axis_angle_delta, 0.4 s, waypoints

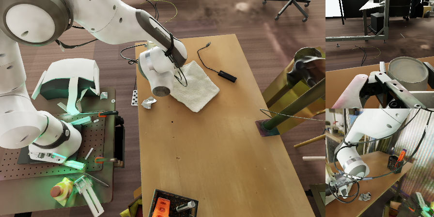R 501 428 83, 16 96 -23, 99 -16 -1, 58. Camera 432 -267 724, 3 47 -88, 100 -6 0

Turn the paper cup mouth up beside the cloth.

position: 0.0 -0.1 -2.6; rotation: -0.14 -0.33 0.93 0.1; gripper: 5.9
